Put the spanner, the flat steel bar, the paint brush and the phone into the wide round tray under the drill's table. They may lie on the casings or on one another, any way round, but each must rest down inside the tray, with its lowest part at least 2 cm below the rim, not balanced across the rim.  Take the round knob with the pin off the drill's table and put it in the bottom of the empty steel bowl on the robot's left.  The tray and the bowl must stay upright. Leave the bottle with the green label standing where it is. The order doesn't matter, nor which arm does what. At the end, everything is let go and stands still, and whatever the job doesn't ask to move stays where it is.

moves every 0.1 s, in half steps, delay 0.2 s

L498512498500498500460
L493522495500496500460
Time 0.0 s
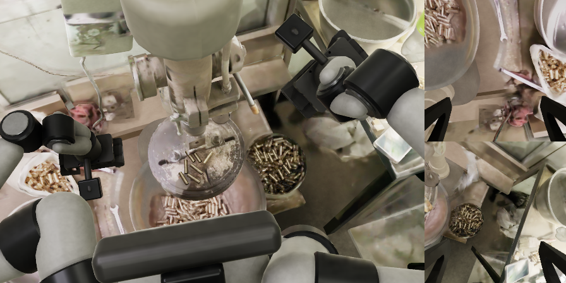C565 R545647353490580559570463561089e591605257 L436719336499600499402499480089e390661265

L493530493498496500460e496484497
L495524493498496500475e494472501
L487522495500496502491
L481520503501494504500
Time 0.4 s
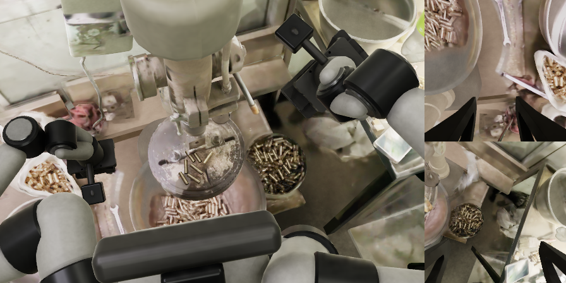C565 R545647353490580559570463561089e591605257 L437725333503600497402502479031e390661265

L487528495500494502500
L491534492498494502500e498492500
L491532494e498488502
L487528495498496502500
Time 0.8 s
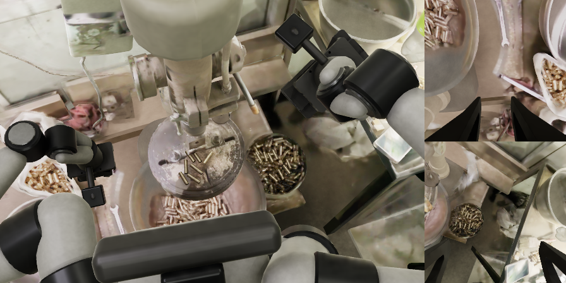C565 R545647353490580559570463561089e591605257 L436730333502600498403502475030e390660264

L485512505
L490518498500496502500
L490526498500496502500
L489532494500494500500
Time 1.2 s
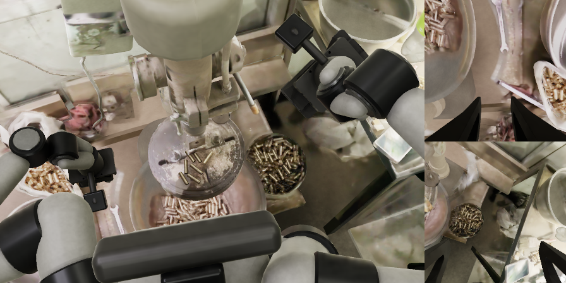C565 R545647353490580559570463561089e591605257 L434733333502600497404501474030e390661264

L493532495e503506496
L493532495498496500500
L491532494
L490528498500496502500
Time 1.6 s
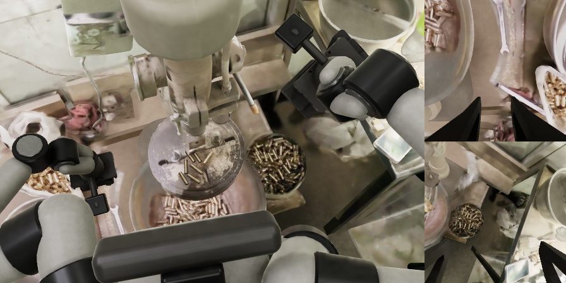C565 R545647353490580559570463561089e591605257 L434739332503600497404502471030e390663263

L495526495
L495530493498496500500
L494530497
L495532495500496500500
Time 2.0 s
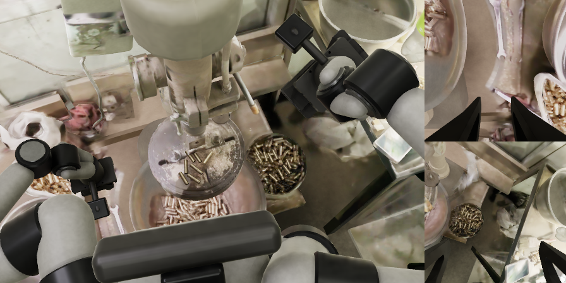C565 R545647353490580559570463561089e591605257 L433744331502600496405501469030e391665262

L495532495
L495532493498496500500
L494532497e504510501
L494532497500496500500
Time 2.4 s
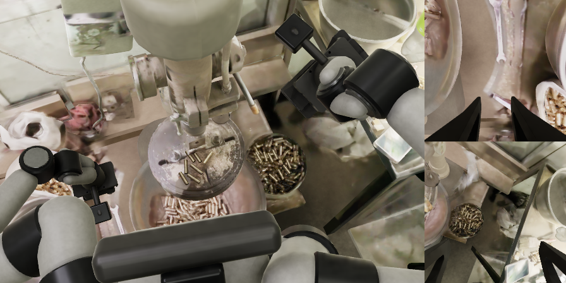C565 R545647353490580559570463561089e591605257 L432751330503600496406501466030e393669261

L495526495
L494524501500496500500
L494528501
L495532495
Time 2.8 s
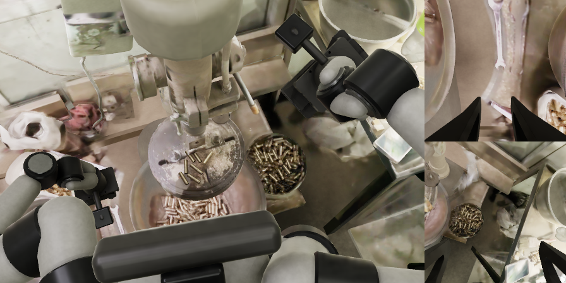C565 R545647353490580559570463561089e591605257 L432756329504600496407502464030e394672261

L497532493498498500500
L497532493
L497532493500498500500
L499532492
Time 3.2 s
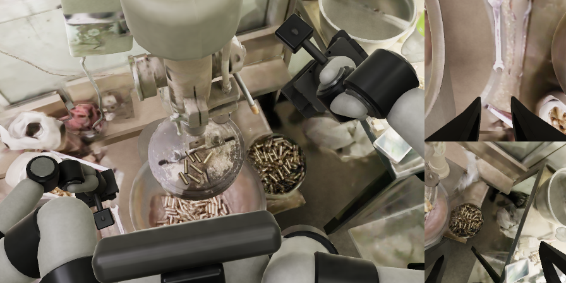C565 R545647353490580559570463561089e591605257 L430762329504600496407502462030e396676260

L499530492498498500500
L499528496
L498530498
L501534492498500500500
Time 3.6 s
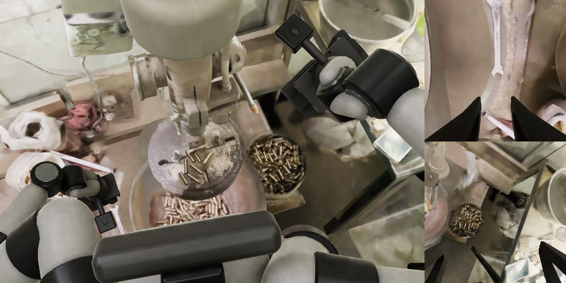C565 R545647353490580559570463561089e591605257 L430767328504600496408502461030e398679260

L502534490
L503532493498498498500
L501532494
L501532494
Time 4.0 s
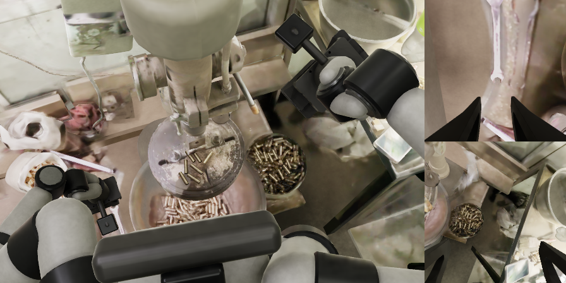C565 R545647353490580559570463561089e591605257 L430773328505600496409503460030e400683260

L501530494
L503526493
L503524493
L503524494
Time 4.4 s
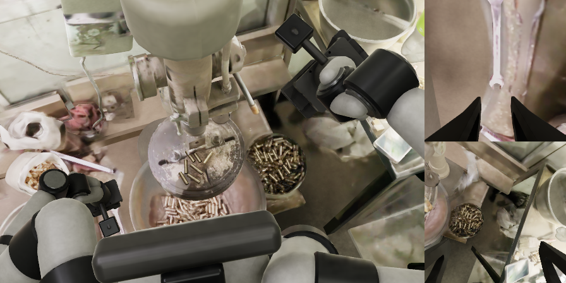C565 R545647353490580559570463561089e591605257 L430778328505600496409503459030e402687260

L503522494
L503520494
L501518494
L501516494
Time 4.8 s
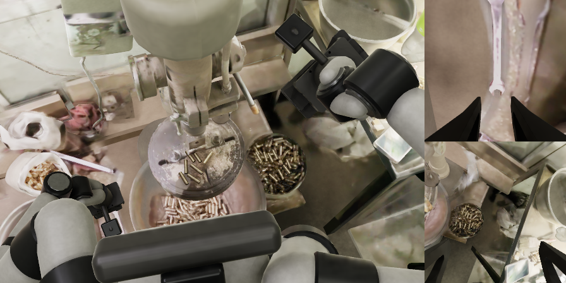C565 R545647353490580559570463561089e591605257 L430782328505600496409503459030e404689260

L503514494
L503514494
L501514494498500502500
L501514494
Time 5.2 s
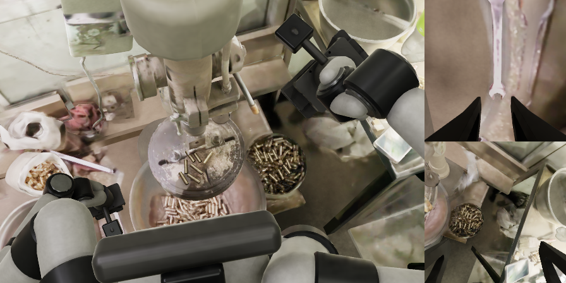C565 R545647353490580559570463561089e591605257 L431784327505600496409503459030e406690261

L501514496
L499514496
L499512496
L501512496
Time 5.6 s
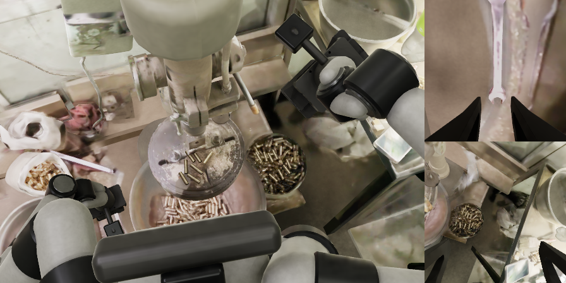C565 R545647353490580559570463561089e591605257 L431786327505600495409502458030e407691261

L501512496
L503512496
L501512496
L501508496
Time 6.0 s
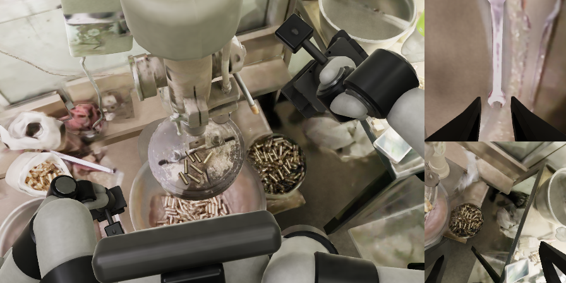C565 R545647353490580559570463561089e591605257 L431788327505600495409502458030e408692261

L501504496
L500502498
hold
L499504496
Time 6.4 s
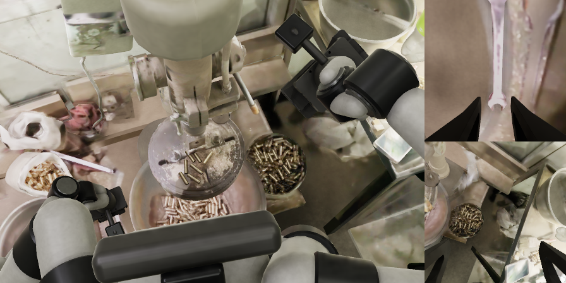C565 R545647353490580559570463561089e591605257 L431789327505600495409503458030e408693261

L498502498
hold
hold
hold
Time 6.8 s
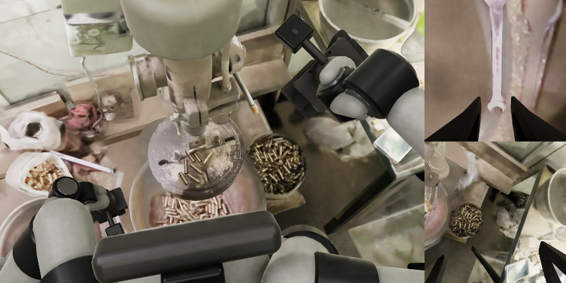C565 R545647353490580559570463561089e591605257 L431790326505600494409502459030e408693262

L500504500
L500508500
L500510500
L500506502
L500506502
L500508502
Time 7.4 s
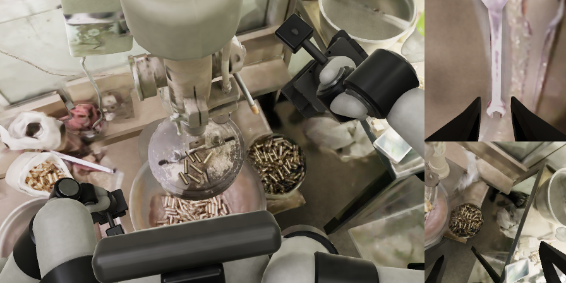C565 R545647353490580559570463561089e591605257 L431792326505600494409502459030e409694262

L500510502
L499506504
L499504504
L499506504
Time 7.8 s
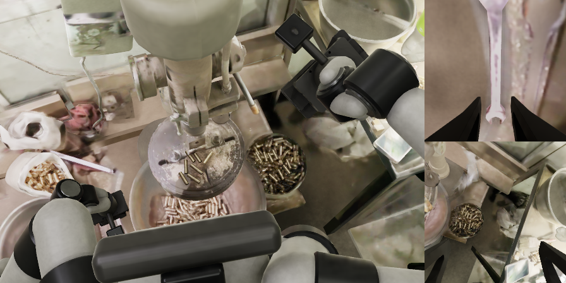C565 R545647353490580559570463561089e591605257 L431794325505600494409502458030e410695262

L499508504
L499504504
L499504504
L499506506
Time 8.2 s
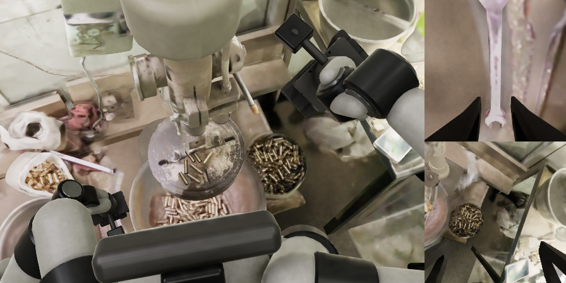C565 R545647353490580559570463561089e591605257 L431795325505600494409502458030e411695263

L499508504
L501504504
L499504504
L499506504
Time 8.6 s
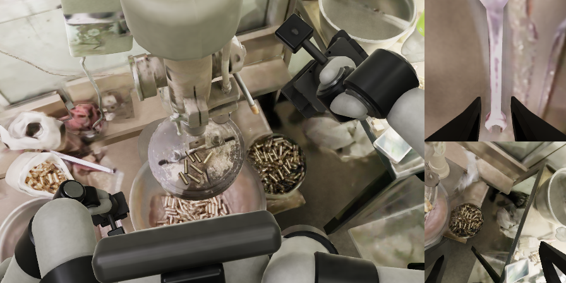C565 R545647353490580559570463561089e591605257 L431797325505600494409502458030e412696263

L500508502
L499506504
L499504504
L499504506
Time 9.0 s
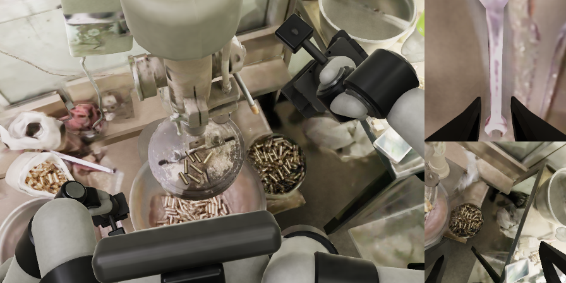C565 R545647353490580559570463561089e591605257 L431799325505600494409502459030e412697264

L499506504
L499506504
L499506504
L499508504
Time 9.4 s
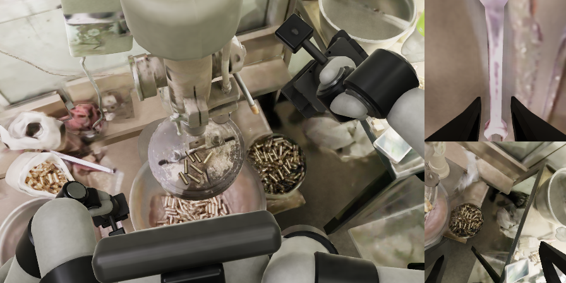C565 R545647353490580559570463561089e591605257 L431800325505600494409502459030e413697265

L500500500
L500500500500500500500
L497496504
L497496504
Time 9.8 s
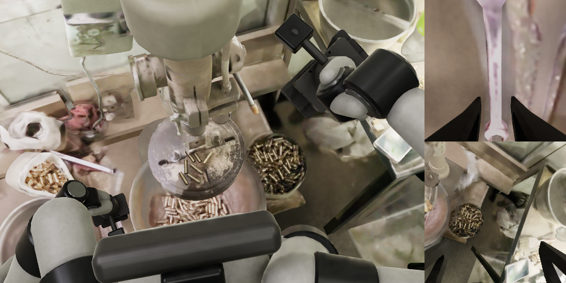C565 R545647353490580559570463561089e591605257 L431800325505600493408502460030e413697265

L500498500500500500470
L500498500500500500470
L500498502502500500484
L497498504502500500488
L497498504500500500488
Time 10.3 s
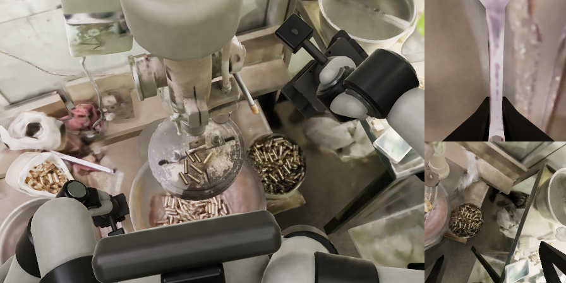C565 R545647353490580559570463561089e591605257 L431800325506600493408502460012e413697265

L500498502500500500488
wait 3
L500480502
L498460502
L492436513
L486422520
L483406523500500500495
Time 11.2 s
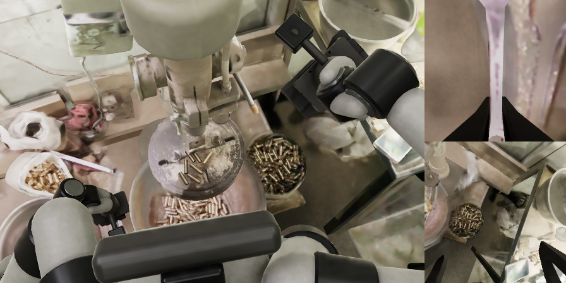C565 R545647353490580559570463561089e591605257 L433793326507599493408503460005e409694264

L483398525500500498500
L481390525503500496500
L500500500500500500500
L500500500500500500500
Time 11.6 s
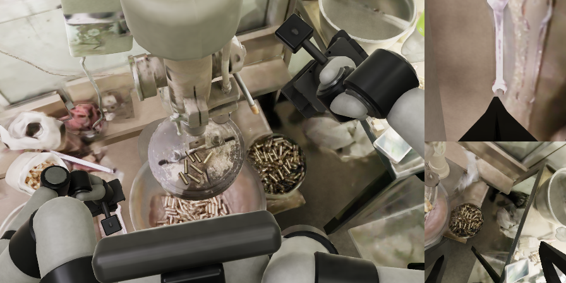C565 R545647353490580559570463561089e591605257 L433773329511599492409507460000e403687263

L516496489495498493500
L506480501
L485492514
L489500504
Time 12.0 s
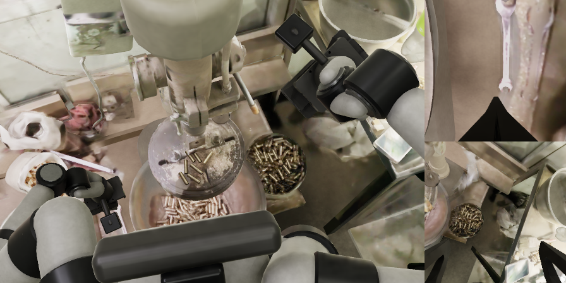C565 R545647353490580559570463561089e591605257 L434773329513599492409509460000e402685262

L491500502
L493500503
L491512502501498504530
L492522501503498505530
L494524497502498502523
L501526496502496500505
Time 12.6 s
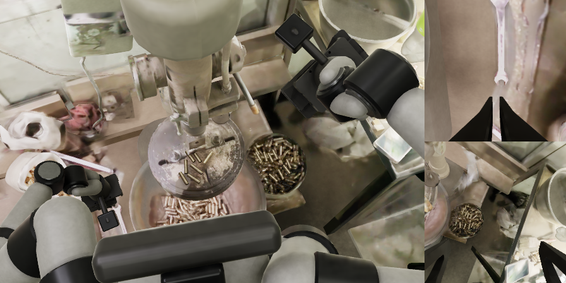C565 R545647353490580559570463561089e591605257 L432773330510599493408506460016e402685263

L503530496
L502530498
L502526498500498500500
L504524499
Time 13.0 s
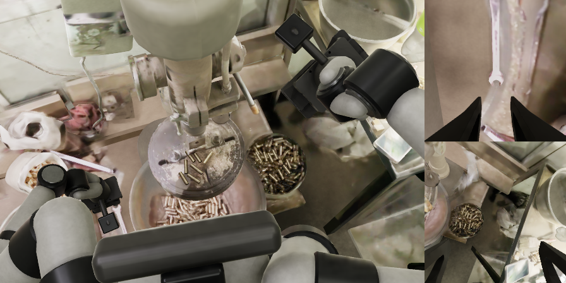C565 R545647353490580559570463561089e591605257 L430778330508600494409505459029e403687262

L507520497
L507518495500498500500
L507518493
L507518493
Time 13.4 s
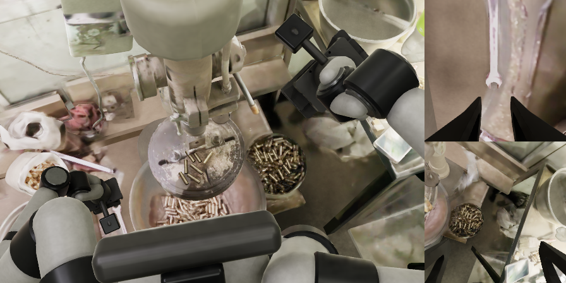C565 R545647353490580559570463561089e591605257 L429782330506600495409504459029e405690263

L507518495
L507516495
L509516494
L509516494
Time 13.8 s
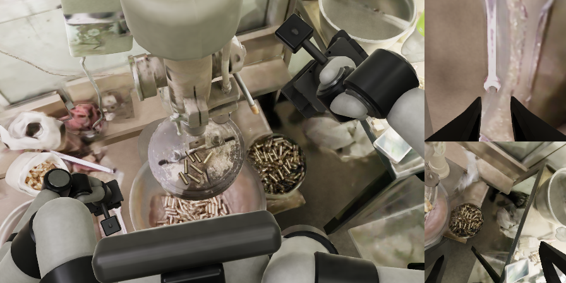C565 R545647353490580559570463561089e591605257 L429784330506600495409503458029e406691263

L509516494
L509516494
L509514494500498498500
L510516492
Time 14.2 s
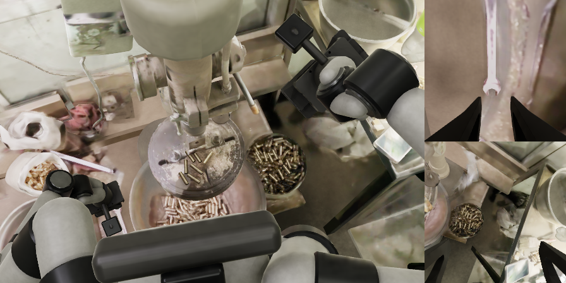C565 R545647353490580559570463561089e591605257 L429786330506600495409503458029e407692263

L510516492
L507514495
L507514495
L509514496
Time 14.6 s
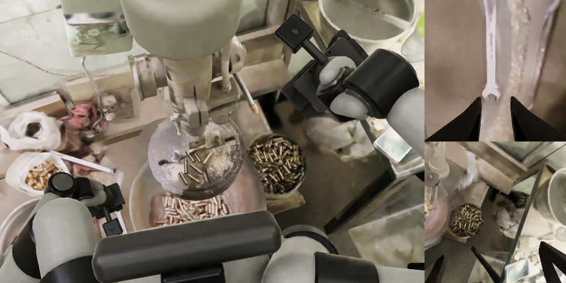C565 R545647353490580559570463561089e591605257 L430788329506600495409503458029e408693263

L509510496
L509506496
L507506497
L507506495
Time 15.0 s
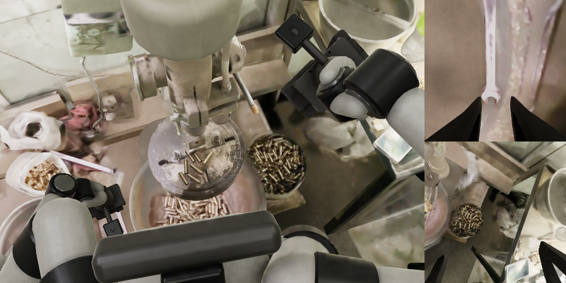C565 R545647353490580559570463561089e591605257 L430789329506600495410503458029e409693263

L507506495
L507504497
L504502499
hold
hold
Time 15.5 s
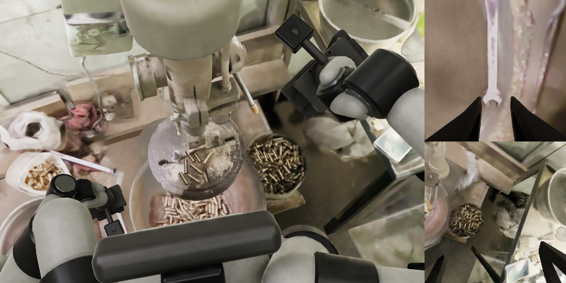C565 R545647353490580559570463561089e591605257 L430790328507600495410504457029e409694263

hold
L502504498
L503506496
L505508495
L505506497
L505508497
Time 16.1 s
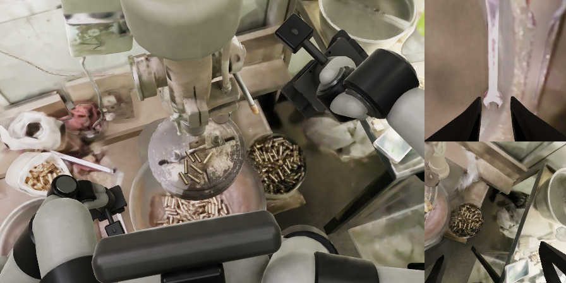C565 R545647353490580559570463561089e591605257 L431791328507600495410504457029e409694262

L505508497
L505508495
L505508497
L504508499
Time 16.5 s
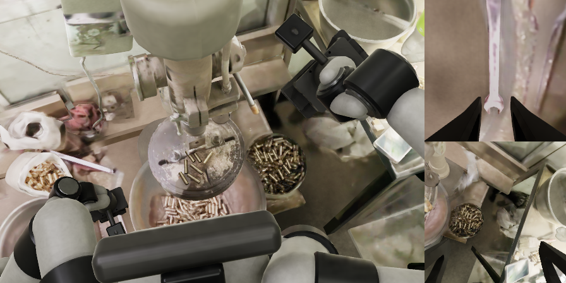C565 R545647353490580559570463561089e591605257 L432792327507600495410504457029e410695262

L504508499
L504508499
L503508496
L502508498
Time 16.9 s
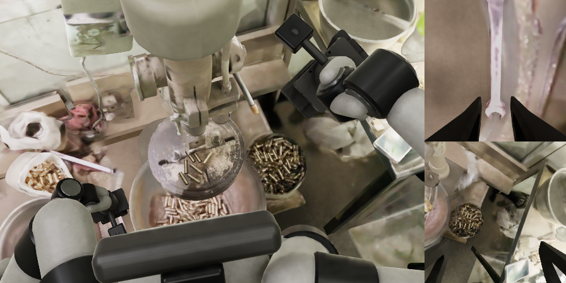C565 R545647353490580559570463561089e591605257 L432794327507600495410504457029e411695262

L502510500
L502510500
L502508502
L502506502
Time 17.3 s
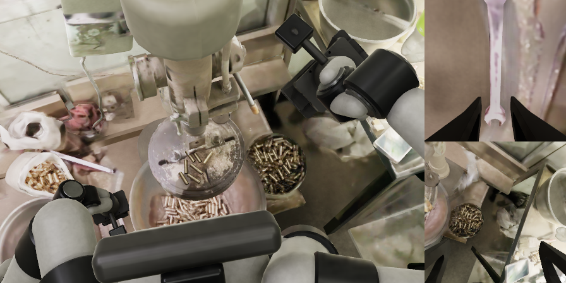C565 R545647353490580559570463561089e591605257 L433796326507600495410504457029e412696262

L500508502
L499508504
L500506502
L502504502
